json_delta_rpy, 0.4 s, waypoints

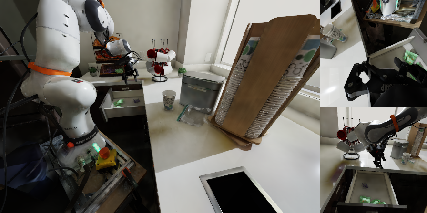R 469 185 94, -37 -51 -77, -44 83 -34, 89. Camera -71 -508 412, 68 49 -55, 59 -81 1

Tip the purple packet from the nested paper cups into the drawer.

{"arm": {"position": {"x": -70.0, "y": -89.9, "z": 45.5}, "rotation": {"roll": -11.0, "pitch": 18.9, "yaw": 21.5}, "grip": 0.99}}
